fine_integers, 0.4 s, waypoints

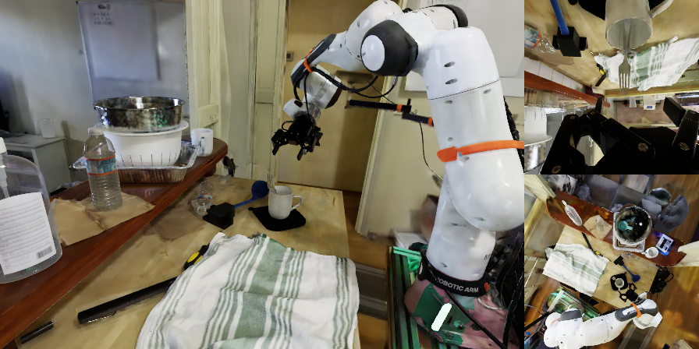R 469 -208 227, 12 80 -59, -99 15 1, 88. Camera 226 639 507, 33 -87 -37, -93 -37 5
46925,-20775,22687,-15054,17622,7705,8802

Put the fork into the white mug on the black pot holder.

done
